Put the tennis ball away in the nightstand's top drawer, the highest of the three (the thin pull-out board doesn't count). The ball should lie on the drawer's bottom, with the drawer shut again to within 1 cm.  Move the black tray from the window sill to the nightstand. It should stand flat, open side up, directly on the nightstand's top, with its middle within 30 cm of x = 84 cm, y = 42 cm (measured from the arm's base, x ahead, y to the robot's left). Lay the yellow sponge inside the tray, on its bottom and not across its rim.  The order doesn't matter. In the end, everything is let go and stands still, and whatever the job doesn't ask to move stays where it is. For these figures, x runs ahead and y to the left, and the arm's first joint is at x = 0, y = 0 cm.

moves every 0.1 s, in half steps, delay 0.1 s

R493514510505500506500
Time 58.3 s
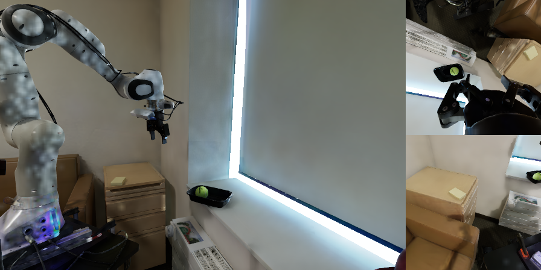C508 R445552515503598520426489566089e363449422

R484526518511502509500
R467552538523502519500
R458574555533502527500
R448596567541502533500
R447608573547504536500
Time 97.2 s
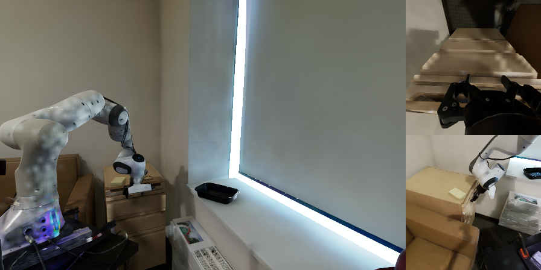C508 R387658591478588543411499455090e386513501

R511512530
R512510527
R509508524
R505502517
R502498511
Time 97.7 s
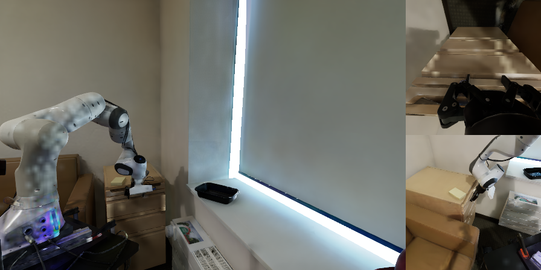C508 R389659594478587544410499456090e386515501

R498494510
R497492508
R495492507
R495492507
R495492507
R495492507
R495492507
R495492507
R495492507
R502480496
R508468482
R514436462
R521406440
R504364434
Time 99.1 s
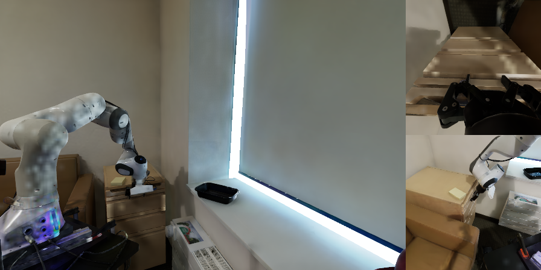C508 R390658594478587545410500456090e386514501

R486334429
R462318432
R442314431
R426338443486506497500
R416366452476514495500
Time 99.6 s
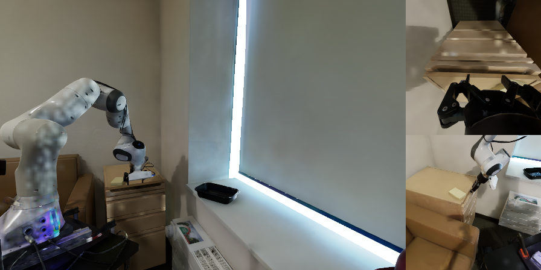C508 R387632594478585548410501457090e384495494

R419412465468522492500
R436448466471524492500
R443470479469530490500
R469486475475526493500
R472490490471530492500
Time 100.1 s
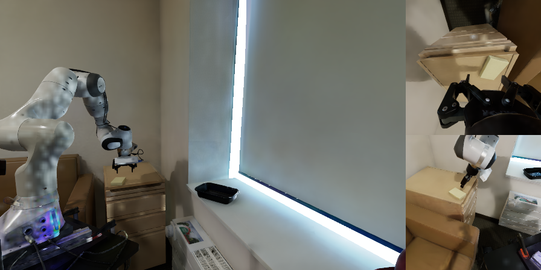C508 R369617597485592537406498467090e361483492

R466490507471532492500
R464492520471532492500
R462498527475530490500
R478508520479526492500
R495514515483522494500
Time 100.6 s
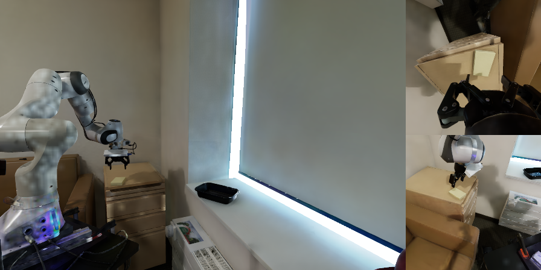C508 R357614601494597523402499482090e344485491

R515516505489516497500
R528514498493512498500
R534512490494508500500
R533508486494506500500
R528506483496504501500
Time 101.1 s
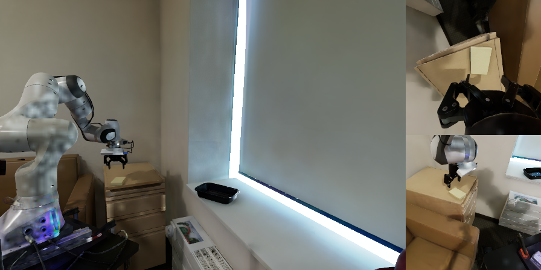C508 R355615604498598519401500488090e339489493

R525506483496504501500
R521506484
R516504485
R509502489
R502500490
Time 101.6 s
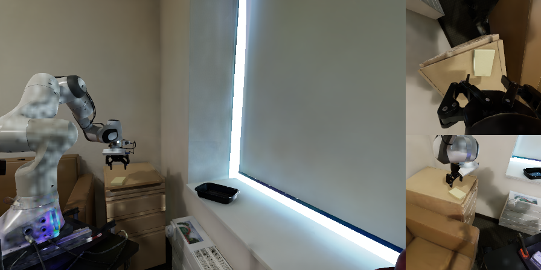C508 R358615603499599517400500490090e340490494

R496498493
R493498495
R493496498
R493494498
R496494498
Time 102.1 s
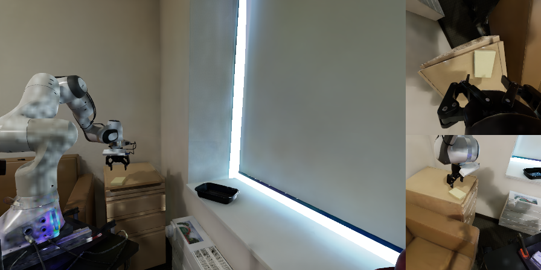C508 R358616602498599517400500490090e340490494

R499494499
R499496499
hold
hold
hold
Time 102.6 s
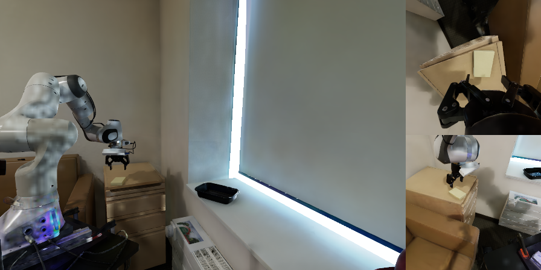C508 R358615602498599517400500490090e340489493

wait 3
R501516501
R500532503
R500558503
R500580506
R502590509
R504590513
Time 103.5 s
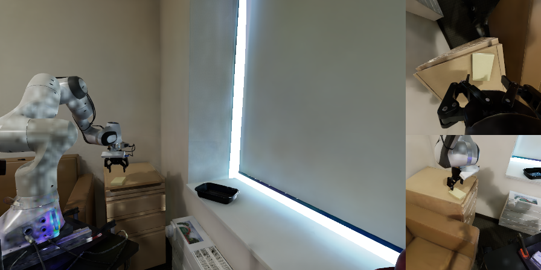C508 R357621600498599516401500489090e340491494

R503578519
R503564524
R503552527
R502544528
R502534528
